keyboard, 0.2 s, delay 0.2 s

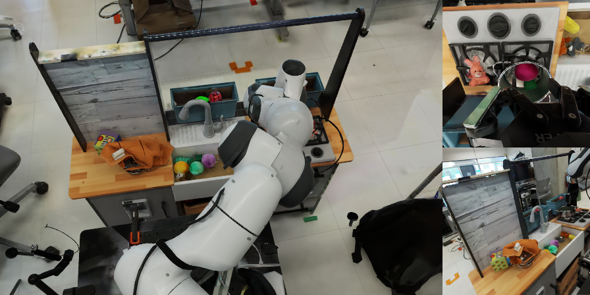R 215 1130 842, 1 99 16, -99 3 -12, 63. Camera 1271, 0 84 54, 100 0 0

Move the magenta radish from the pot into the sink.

> f6 w1
